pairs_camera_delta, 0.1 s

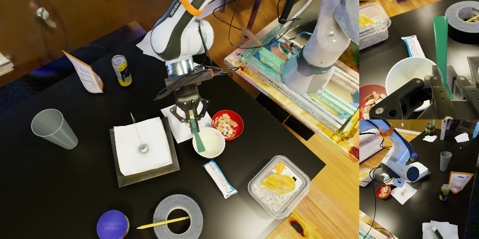R 49 30 756, 23 96 15, -97 24 -3, 15. Camera 825, 0 -45 -89

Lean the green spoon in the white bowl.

position x=+47 y=+24 z=-3 rotation rx=-2.1 ry=-4.1 rz=-8.5 grip=-15
